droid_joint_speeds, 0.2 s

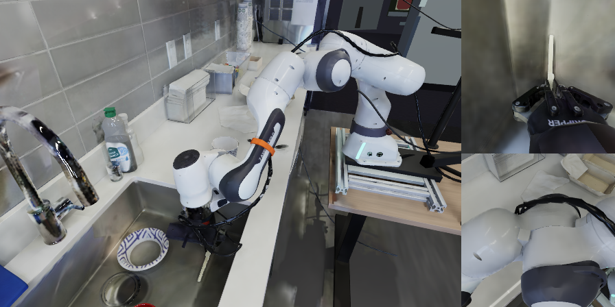R joints 41 68 13 -67 -10 129 141, 442 569 22, -13 0 -99, 99 3 -13, 15. Camera 214 1039 742, 26 -78 -57, -95 -32 0

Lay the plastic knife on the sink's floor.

[0.01, -0.01, -0.01, -0.01, 0.02, 0.00, -0.01, 1.00]
